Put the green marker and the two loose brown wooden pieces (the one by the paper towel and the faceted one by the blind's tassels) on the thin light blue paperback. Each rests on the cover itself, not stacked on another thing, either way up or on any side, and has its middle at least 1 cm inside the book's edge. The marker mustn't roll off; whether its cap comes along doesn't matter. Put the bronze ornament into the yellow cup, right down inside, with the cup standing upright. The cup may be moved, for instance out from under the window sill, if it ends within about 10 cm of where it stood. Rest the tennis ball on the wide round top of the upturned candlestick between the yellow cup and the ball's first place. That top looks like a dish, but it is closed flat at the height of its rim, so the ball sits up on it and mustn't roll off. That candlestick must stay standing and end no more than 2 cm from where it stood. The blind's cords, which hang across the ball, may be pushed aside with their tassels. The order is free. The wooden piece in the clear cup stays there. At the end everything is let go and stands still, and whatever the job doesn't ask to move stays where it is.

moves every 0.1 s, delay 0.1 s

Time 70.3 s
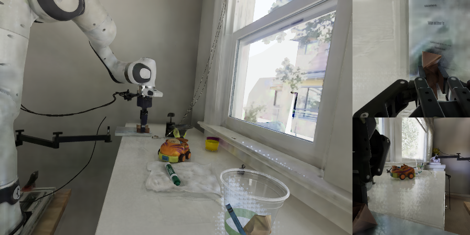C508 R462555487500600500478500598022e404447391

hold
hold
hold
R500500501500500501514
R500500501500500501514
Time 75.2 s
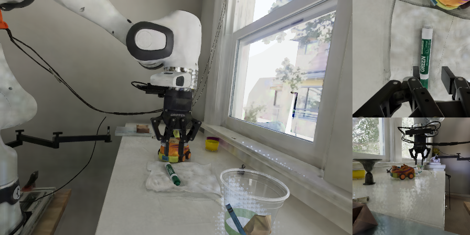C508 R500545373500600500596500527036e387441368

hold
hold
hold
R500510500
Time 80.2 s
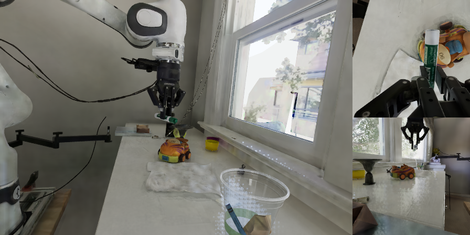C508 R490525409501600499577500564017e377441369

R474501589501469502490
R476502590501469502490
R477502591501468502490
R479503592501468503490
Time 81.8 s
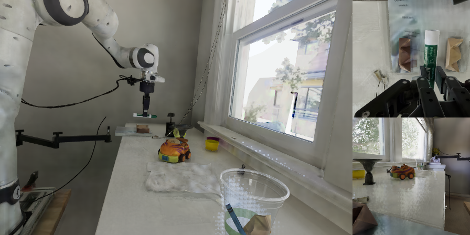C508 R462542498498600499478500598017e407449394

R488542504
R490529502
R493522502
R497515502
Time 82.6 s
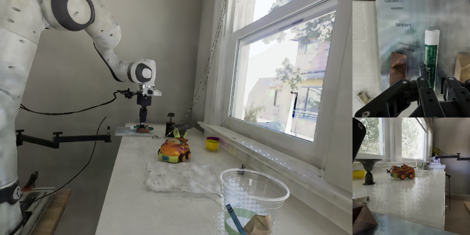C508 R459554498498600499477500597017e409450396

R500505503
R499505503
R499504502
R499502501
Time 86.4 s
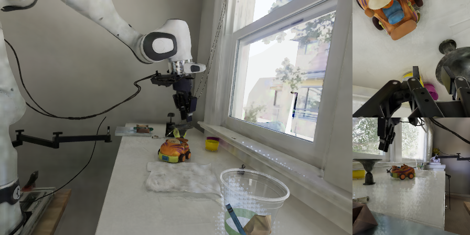C508 R516529428523595519449495586036e393442372

R551500430504489489500
R553501431504489490500
R556503433504488490500
R560502434504488489500
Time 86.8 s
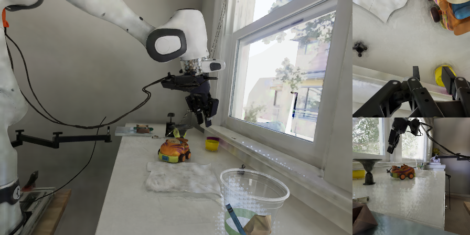C508 R530528406530592527440495580036e397442370

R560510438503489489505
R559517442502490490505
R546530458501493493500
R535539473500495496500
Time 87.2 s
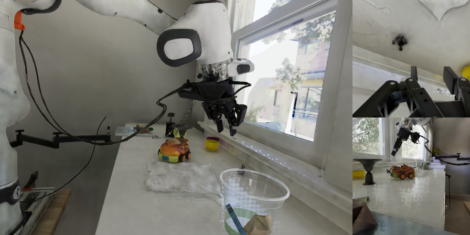C508 R544532388535587535433497574041e406444369

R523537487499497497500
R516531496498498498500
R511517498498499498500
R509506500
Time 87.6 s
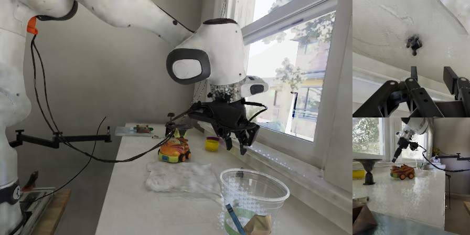C508 R548543384534588535431498572041e414447370

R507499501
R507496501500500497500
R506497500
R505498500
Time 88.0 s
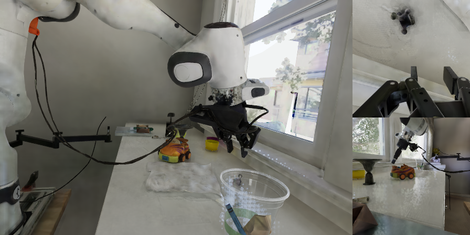C508 R549543384535587535431498573041e415447370

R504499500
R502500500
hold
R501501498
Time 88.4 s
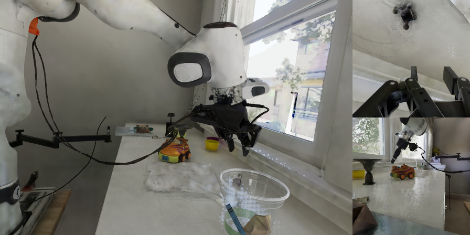C508 R550542385536587535431500572041e415447370

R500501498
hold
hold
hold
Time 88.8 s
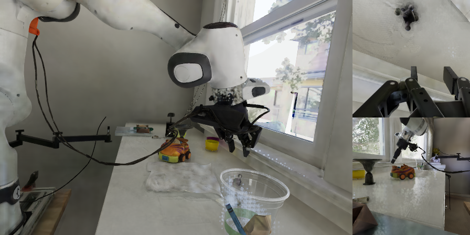C508 R550543385536587534431500572041e415447370

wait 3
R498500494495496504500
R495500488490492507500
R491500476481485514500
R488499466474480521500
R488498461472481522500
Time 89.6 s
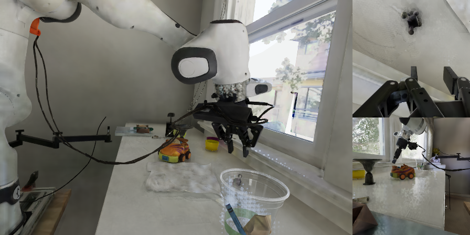C508 R547543381524593526421503562041e418448370

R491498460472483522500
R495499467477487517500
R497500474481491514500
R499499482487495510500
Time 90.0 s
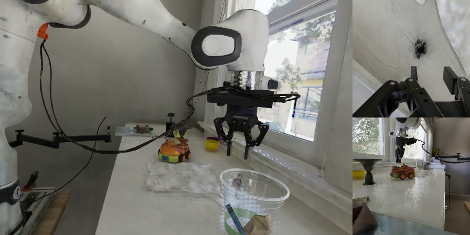C508 R545543373506600508412501547041e423451371

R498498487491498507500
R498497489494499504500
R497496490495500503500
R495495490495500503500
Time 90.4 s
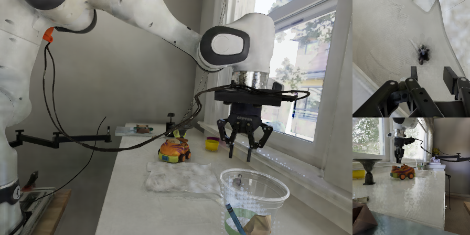C508 R545544371502600504411500545041e426453372

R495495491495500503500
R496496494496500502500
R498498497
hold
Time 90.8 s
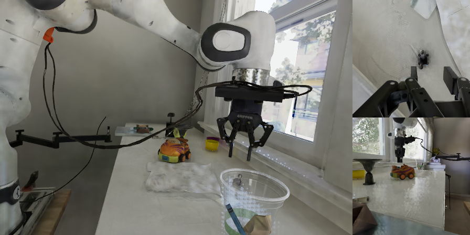C508 R544542369500600500410500543041e426453373

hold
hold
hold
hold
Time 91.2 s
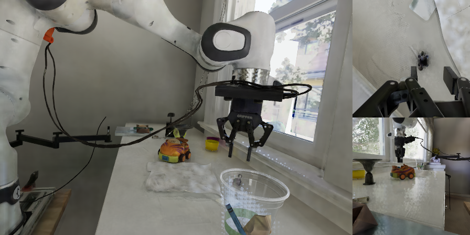C508 R544542369500600500410500544041e426453373

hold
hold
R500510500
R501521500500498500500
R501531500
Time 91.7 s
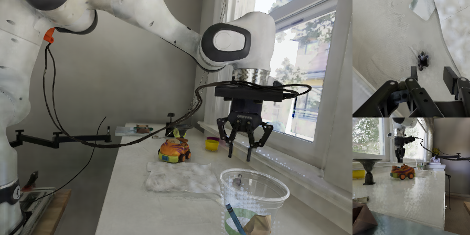C508 R544543369499600499410500544041e427454373

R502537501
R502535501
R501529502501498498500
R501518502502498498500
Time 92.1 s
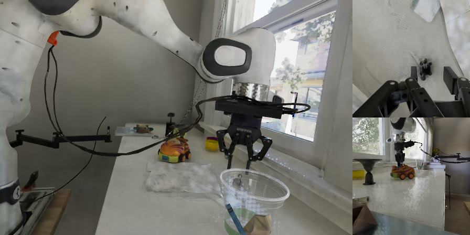C508 R544553369497600498410498545041e430455374

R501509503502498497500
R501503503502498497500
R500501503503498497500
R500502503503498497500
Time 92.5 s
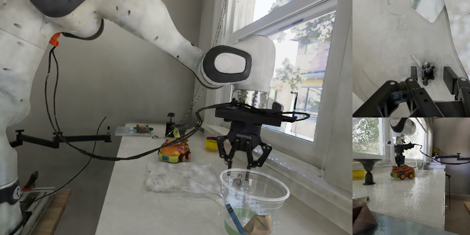C508 R544555368497600498410498545041e431456374

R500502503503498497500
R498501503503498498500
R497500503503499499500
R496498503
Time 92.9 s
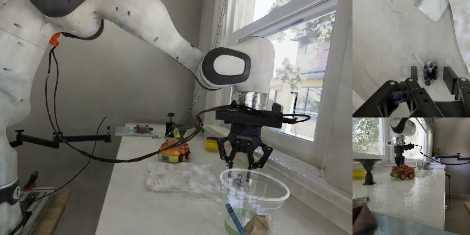C508 R545556369499600499410500543041e431456374

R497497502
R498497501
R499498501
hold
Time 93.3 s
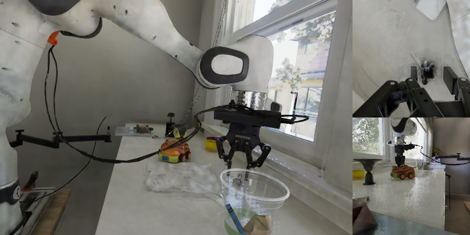C508 R544555369500600500410499543041e430455373

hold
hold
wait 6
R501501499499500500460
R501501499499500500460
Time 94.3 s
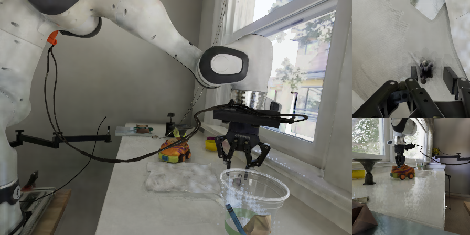C508 R544555369500600501410499543038e429455373

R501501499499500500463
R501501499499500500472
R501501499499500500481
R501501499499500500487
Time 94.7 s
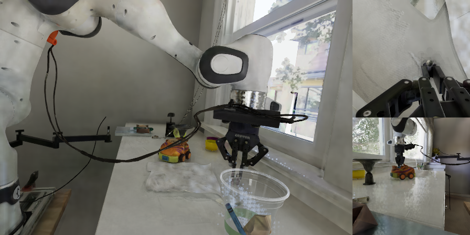C508 R544555369500600501410499543013e429455373

R501501499499500500488
R501501499499500500488
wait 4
R501491499
R501480499
R500462510
R498446522
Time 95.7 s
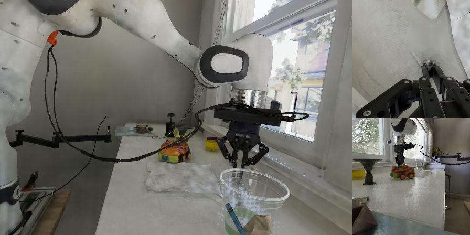C508 R546553369501600500409501542013e429455374

R494447546500510501490
R490454566501519501490
R488469581501524502490
R487482586500524502490
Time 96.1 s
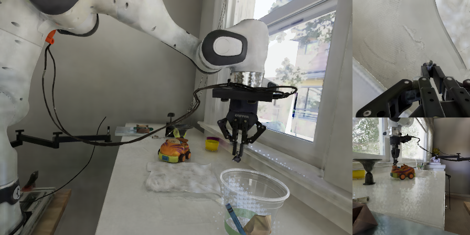C508 R546541386502600500416501554013e427454377

R488490585500524503490
R490493583500524503490
R493495581499524503490
R496495581499524502490
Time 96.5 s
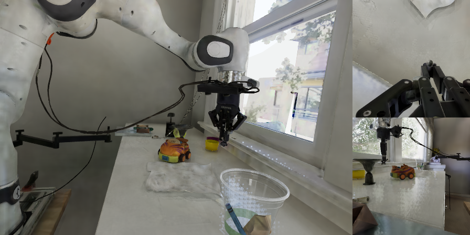C508 R543540413502600501430501572013e427456384

R497496578499526502490
R498496574499528502490
R498499562500521503490
R499501553500514503490
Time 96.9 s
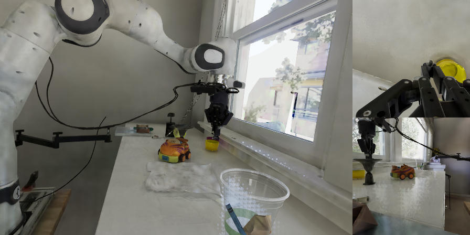C508 R542540437502600500450501587013e430460392

R500505534500508503490
R500508520500504503490
R500504509501503503490
R499499503501502503490
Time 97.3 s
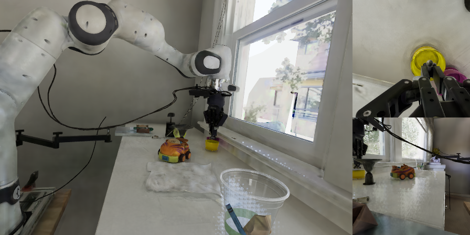C508 R542545446502600499455502589013e433464396

R498494502501502502490
R498492502
R497491501
R497492501
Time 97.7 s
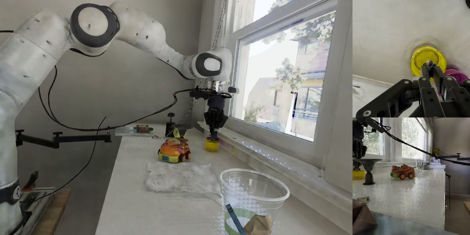C508 R543545446502600499455502589013e434465397

R496493501
R497496501
R497498501
hold
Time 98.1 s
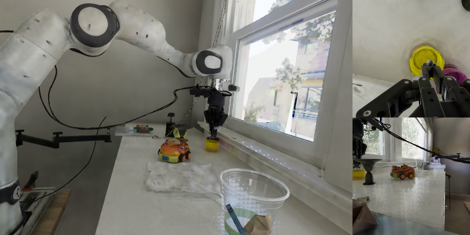C508 R542543446500600499456501590013e434465396

hold
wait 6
R500507499
R501513499
R501520499
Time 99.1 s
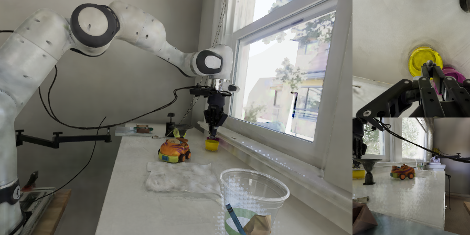C508 R542544446499600500456500590013e434465397

R501525500
R502524501
R502522501
R502518501
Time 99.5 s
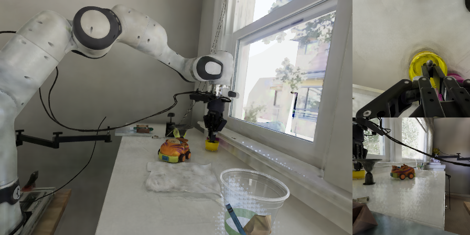C508 R541550446498600499456500590013e435466397

R502515501
R502510501
R502506501
R502503501
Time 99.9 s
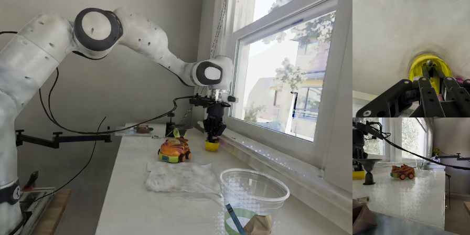C508 R541554446498600499457500590013e436467397

R502501501
hold
hold
R498500499
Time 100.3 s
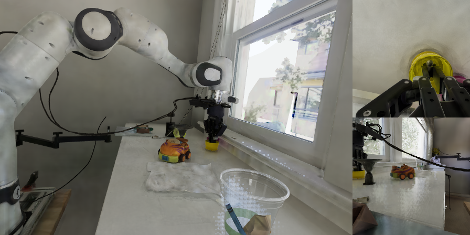C508 R543554446500600500457500590013e435467397

R497500499
R497500499
R497500499
R498500499
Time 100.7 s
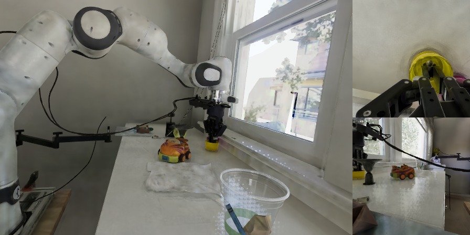C508 R542554446500600500457500590013e435466397

hold
hold
hold
hold
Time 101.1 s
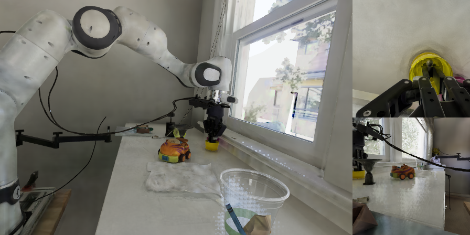C508 R542554446500600500456500590013e435466397

R499500500500499501514
R499500500500500501506
R499500500500500501506
hold
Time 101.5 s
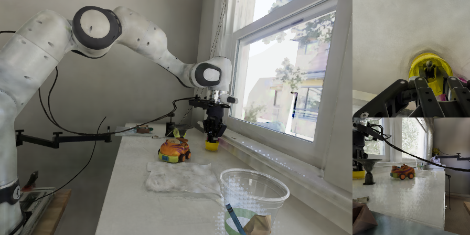C508 R542554446500600500456500590019e435466397

R501498500
R501498500
R501498500
R501498500
R501498500
R502498500
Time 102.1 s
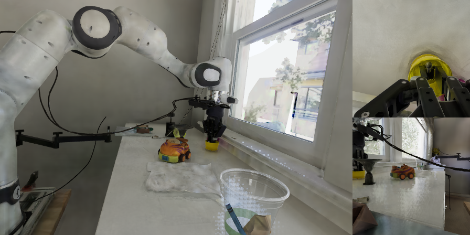C508 R541554446499600500456500590019e435466397

R502499500
hold
hold
hold
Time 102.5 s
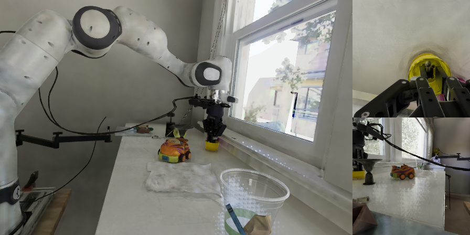C508 R542554446499600500456500590019e435466397

hold
hold
hold
hold
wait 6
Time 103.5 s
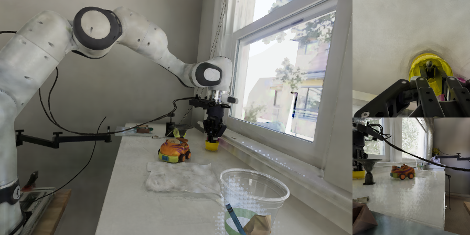C508 R542554446499600500456500590019e435466397

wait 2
R500488500
R500477500
R499454500
R498435499
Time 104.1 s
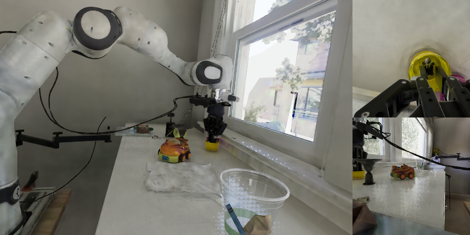C508 R542550446499600500456500590019e435466397

R488434509500492499506
R478439518500485499506
R472459523499470499514
R470477525499459499510
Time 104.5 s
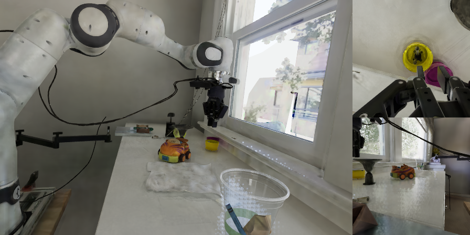C508 R539532451499600502445498583028e433464397

R470490524498451499518
R470496523497447498511
R466498524497445498520
R462498526497445498511
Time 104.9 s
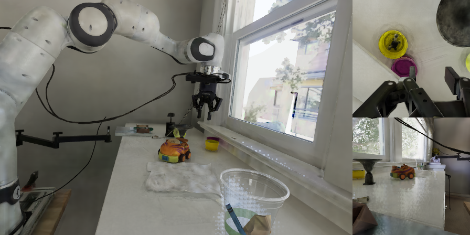C508 R531530461498600503411497545046e430463398

R460498527497444497521
R460497526498444497513
R463498523498444496521
R467499520499444496514
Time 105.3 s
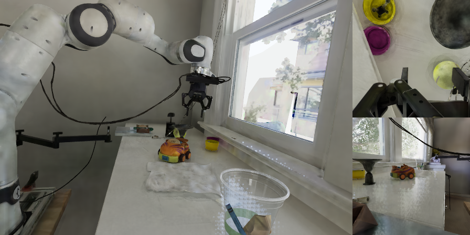C508 R521530472496600502401496490070e428461399

R473500515499446496517
R478501513499447495510
R478507516499462495509
R476512520500476495500
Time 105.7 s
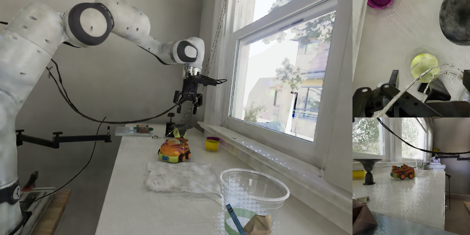C508 R513530478496600500418497443088e426460400

R481517514499488495500
R487520507499493495500
R493514500499496495500
R497507497499497495500
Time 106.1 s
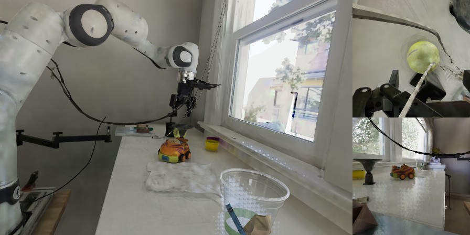C508 R509536483495600500424496435088e425460401

R499501497500498495500
R499499497500498495500
R499498497500499495500
R499498497500499495500
